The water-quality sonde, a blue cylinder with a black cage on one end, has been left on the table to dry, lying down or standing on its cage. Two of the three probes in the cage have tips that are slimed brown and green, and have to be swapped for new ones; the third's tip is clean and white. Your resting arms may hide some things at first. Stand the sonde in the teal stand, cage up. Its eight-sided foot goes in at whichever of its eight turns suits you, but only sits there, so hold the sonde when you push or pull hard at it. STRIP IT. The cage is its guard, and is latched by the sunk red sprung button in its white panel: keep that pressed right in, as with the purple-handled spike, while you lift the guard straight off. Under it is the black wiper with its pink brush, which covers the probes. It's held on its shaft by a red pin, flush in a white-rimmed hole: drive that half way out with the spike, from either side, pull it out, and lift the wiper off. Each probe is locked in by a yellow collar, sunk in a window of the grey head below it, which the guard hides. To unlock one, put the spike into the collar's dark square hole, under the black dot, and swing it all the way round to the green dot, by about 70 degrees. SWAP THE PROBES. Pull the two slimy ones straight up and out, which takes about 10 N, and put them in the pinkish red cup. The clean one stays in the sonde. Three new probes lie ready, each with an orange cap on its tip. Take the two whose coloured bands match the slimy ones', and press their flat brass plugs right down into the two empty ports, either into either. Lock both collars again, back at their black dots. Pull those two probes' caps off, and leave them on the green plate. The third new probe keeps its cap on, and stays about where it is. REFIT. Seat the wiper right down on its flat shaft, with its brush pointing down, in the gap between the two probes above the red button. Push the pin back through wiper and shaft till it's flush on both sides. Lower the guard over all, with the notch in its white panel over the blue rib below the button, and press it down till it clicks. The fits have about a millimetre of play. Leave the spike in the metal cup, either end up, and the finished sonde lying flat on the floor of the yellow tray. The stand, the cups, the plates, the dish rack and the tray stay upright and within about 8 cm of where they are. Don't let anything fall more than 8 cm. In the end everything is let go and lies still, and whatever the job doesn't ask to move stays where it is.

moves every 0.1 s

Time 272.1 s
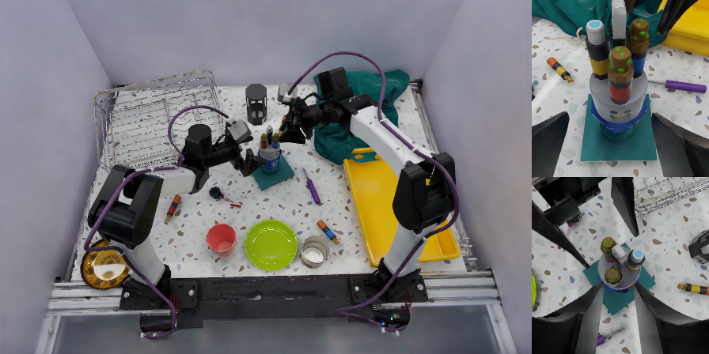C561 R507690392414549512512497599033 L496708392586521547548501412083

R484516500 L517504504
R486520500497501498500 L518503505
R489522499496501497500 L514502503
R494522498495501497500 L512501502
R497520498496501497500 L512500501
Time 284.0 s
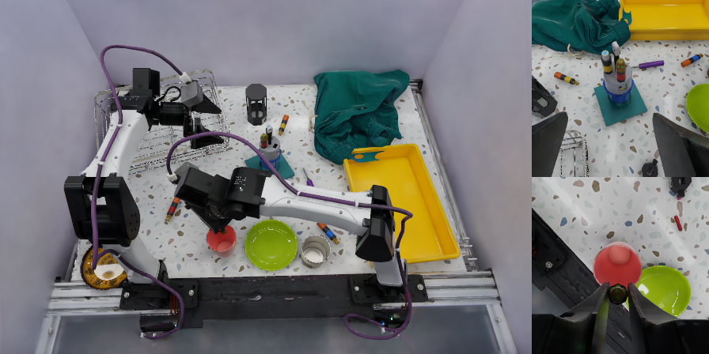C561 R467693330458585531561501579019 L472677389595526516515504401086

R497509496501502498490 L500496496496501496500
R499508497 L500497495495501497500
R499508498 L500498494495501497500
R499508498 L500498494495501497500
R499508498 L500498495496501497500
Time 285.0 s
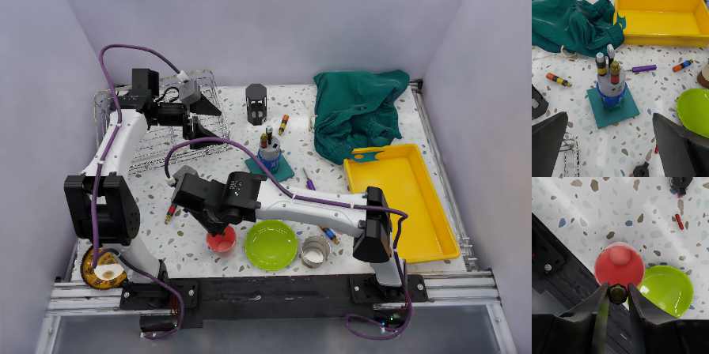C561 R467695329460585533563500578019 L472676388596524514515498401086

L500499502
hold
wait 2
R495511500501499502490
R490521501501499505490
R490531501501499505490
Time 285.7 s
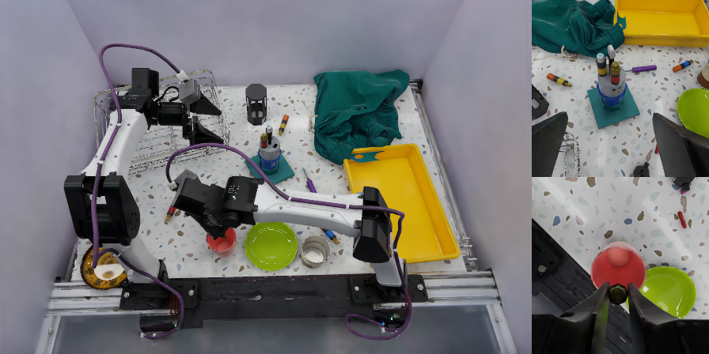C561 R467700329461586533563499578019 L472676388596524514515498401086

R489528501502499507490
R487520502502499509490
R487514502502499510490
R487505502502499510490
R489500501502499509490
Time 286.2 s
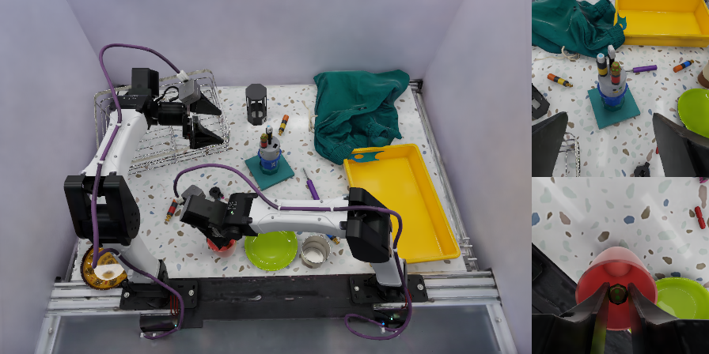C561 R468718329463587533563498578019 L472676388596524514515499401086

R491496501502499507490
R494496501501499506490
R496495500501499505490
R498497500501499504490
R498496500501499503490
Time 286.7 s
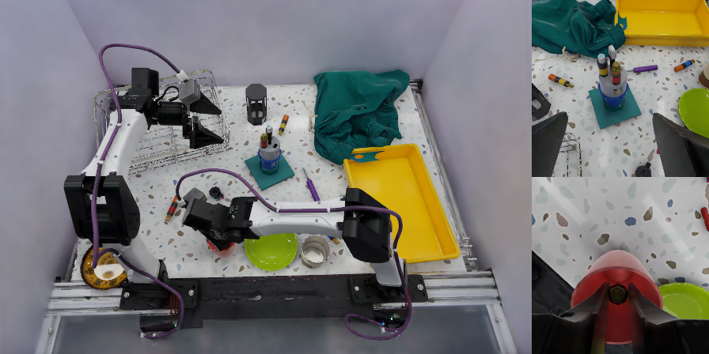C561 R468721329463587533563498578019 L472676388596523514514500401086

R498495500501499503490
R497496500501499503490
R498496500501499503490
R498495500501499503490
R497493500501499503490
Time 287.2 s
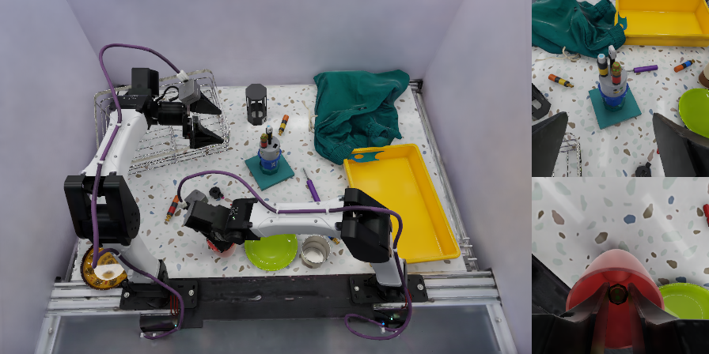C561 R469723329463587533563498578019 L472676388596523514514500401086

R496491500501499504490
R496491500501499504490
R496491500501499503490
R497491500501499503490
R497490500501499503490
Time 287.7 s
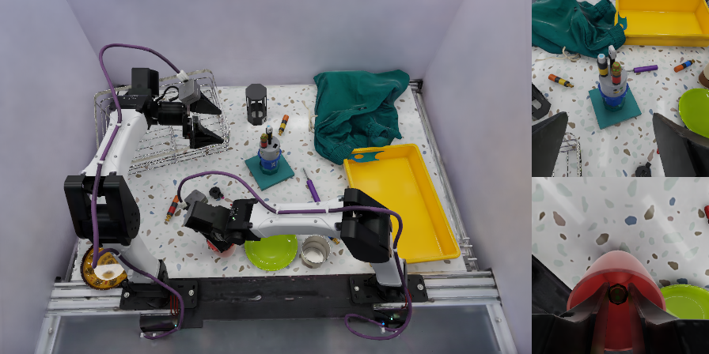C561 R468723329462586533563498578019 L472676388596523514514500401086

R498491500
R498493500
R500497500
hold
R501503500
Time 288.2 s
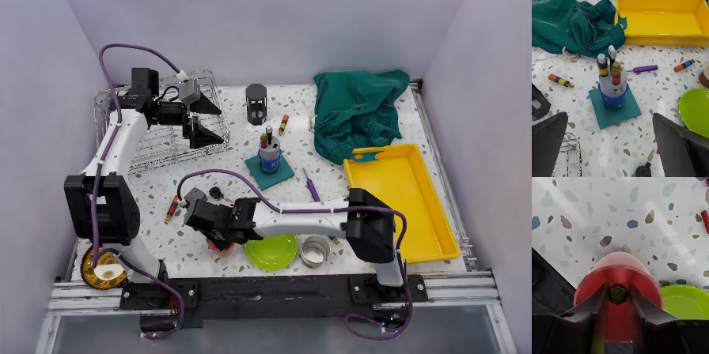C561 R467720329459585533563499578019 L472676388596523514514500401086

R501503500
R500502500
R501502500
hold
hold
R500502500
R500502500
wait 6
R500502500499500499514
R500502500499500499510
R500501500499500499509
hold
